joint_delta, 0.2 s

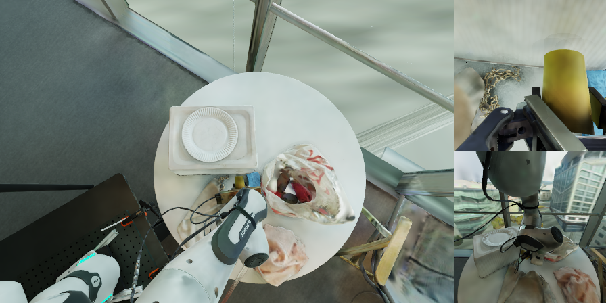R joints -14 44 10 -113 65 151 44, 601 29 76, 23 53 -82, 93 -37 2, 43. Camera 556 61 912, 8 15 -99, 87 -49 0

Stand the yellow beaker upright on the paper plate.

R498479496481494485514460
